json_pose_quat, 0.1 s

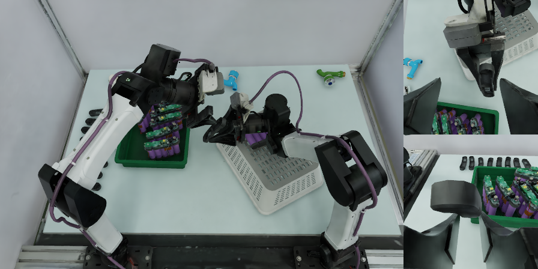R 313 23 198, -9 100 0, 100 9 -2, 26. L 321 19 322, 18 -83 -53, -97 -5 -25, 79. Camera -177 4 963, 54 6 -84, 2 -100 -6
{"right": {"position": [0.313, 0.023, 0.198], "rotation": [0.525, -0.483, -0.519, -0.472], "gripper": 0.026}, "left": {"position": [0.321, 0.019, 0.322], "rotation": [0.248, 0.591, -0.643, 0.419], "gripper": 0.079}}

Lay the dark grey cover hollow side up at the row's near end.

{"right": {"position": [0.313, 0.023, 0.199], "gripper": 0.000}, "left": {"position": [0.306, 0.002, 0.280], "rotation": [0.272, 0.623, -0.644, 0.350], "gripper": 0.080}}
